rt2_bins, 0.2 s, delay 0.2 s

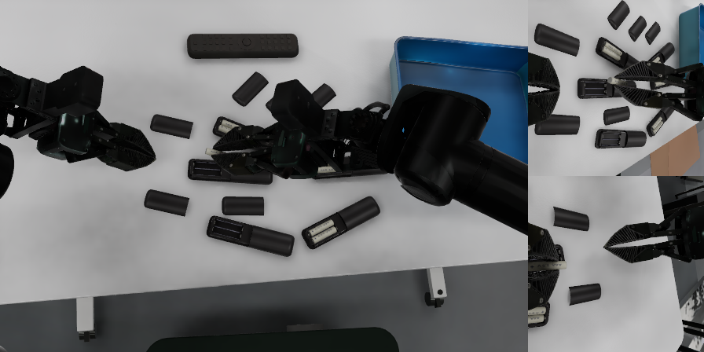R 469 152 61, 18 74 -65, 96 -27 -3, 10. L 466 262 53, -6 -73 -68, -100 8 0, 0. Camera 161 220 872, 31 -16 -94, -6 -99 14

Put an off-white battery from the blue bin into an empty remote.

0 128 129 127 128 128 129 255 128 128 128 128 128 128 255
